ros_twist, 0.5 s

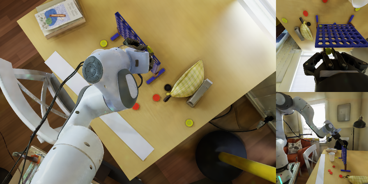R 647 30 271, 53 -22 -82, 37 93 0, 31. Camera 400 -70 1266, 10 6 -99, 49 -87 0

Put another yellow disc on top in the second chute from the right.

twist: {linear: {x: 0.001, y: -0.001, z: -0.016}, angular: {x: 0.00, y: 0.00, z: 0.00}}
gripper: {position: 0.018}
